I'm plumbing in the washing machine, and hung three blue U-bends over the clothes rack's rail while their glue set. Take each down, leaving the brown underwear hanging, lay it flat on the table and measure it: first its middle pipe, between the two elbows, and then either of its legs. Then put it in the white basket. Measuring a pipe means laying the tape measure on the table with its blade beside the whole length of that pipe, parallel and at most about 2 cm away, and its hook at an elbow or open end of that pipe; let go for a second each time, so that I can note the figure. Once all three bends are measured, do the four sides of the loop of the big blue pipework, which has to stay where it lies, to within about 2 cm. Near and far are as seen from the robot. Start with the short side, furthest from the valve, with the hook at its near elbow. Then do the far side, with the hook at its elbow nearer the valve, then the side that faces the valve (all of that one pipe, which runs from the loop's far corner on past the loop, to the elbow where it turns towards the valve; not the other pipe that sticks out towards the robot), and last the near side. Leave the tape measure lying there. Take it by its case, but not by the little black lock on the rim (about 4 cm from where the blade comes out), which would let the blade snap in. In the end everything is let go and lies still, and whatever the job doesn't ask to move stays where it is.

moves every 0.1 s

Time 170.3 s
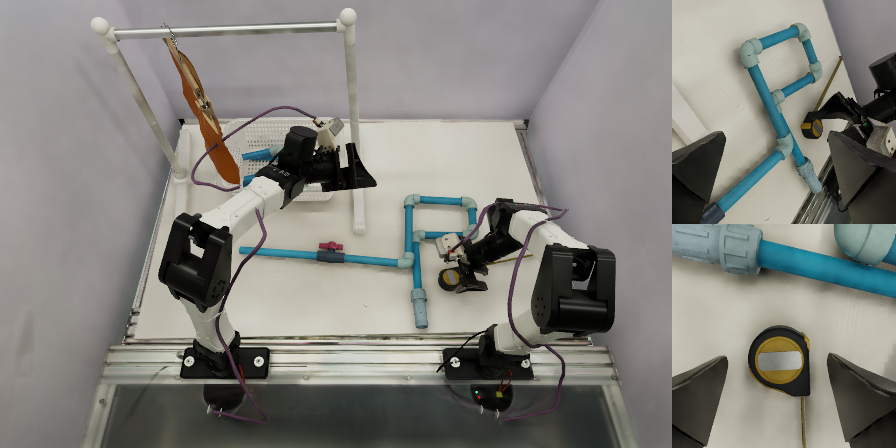C561 R571731341437576487482502598082 L516693387582543539557429458084

R499533502
R499522503
R499515501
R499511498
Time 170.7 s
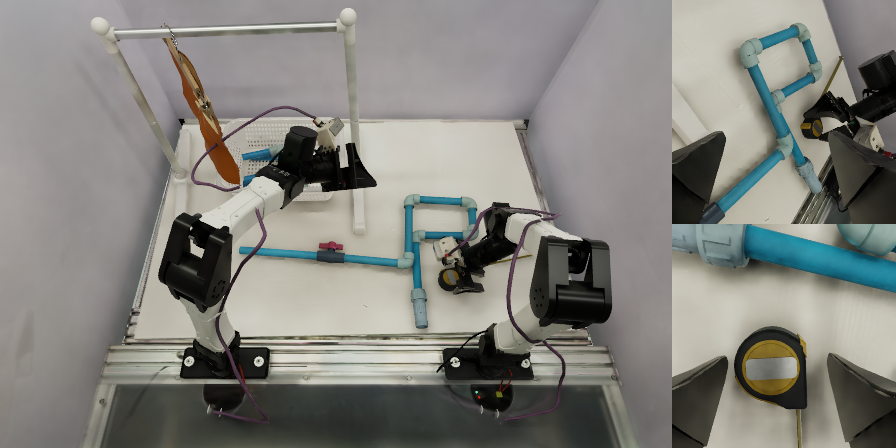C561 R571736342437577489482500598082 L516693387582543539557429458084

R499510496
R498510494
R498509494
R499508494497499499460
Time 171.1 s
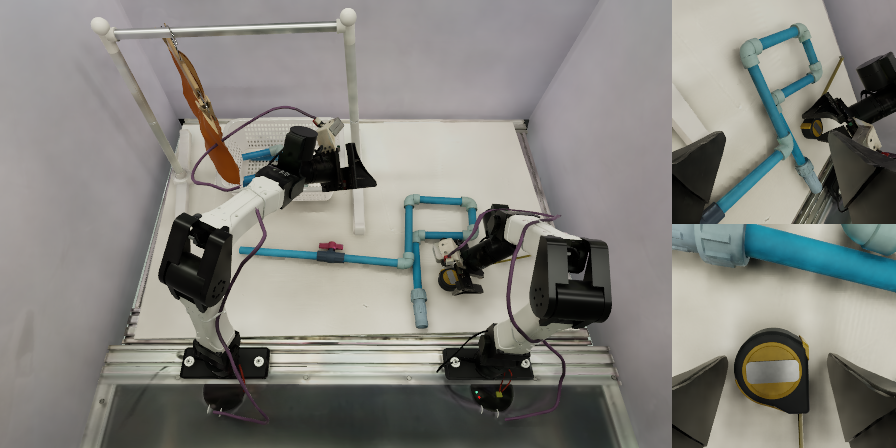C561 R571737342437577488482500598077 L516693387582543539557429458084

R500505497498500499460
R500503499499500499460
R501502500500500499477
R501502500500500499476
